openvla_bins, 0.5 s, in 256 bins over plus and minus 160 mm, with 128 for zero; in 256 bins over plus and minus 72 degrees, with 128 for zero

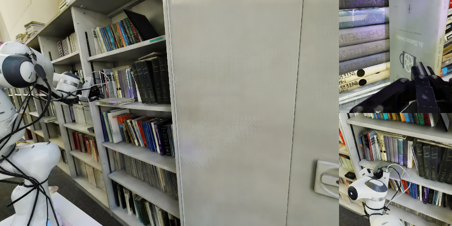R -484 -118 1201, 57 23 79, -17 97 -15, 0. Camera 611, -8 -97 -21

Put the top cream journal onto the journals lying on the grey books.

128 128 128 128 128 128 0
